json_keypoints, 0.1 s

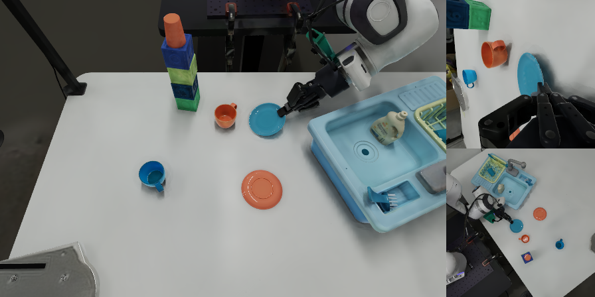R 435 25 31, 18 -73 -66, -18 64 -75, 2. Camera 813 -144 558, -46 1 -89, 3 100 0
{"arm": {"points": [413.6, 112.5, 111.2, 436.7, 18.1, 39.9, 432.6, 32.5, 23.1]}}

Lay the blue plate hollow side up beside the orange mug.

{"arm": {"points": [423.1, 105.4, 106.4, 447.1, 9.8, 37.2, 443.8, 22.5, 21.6]}}
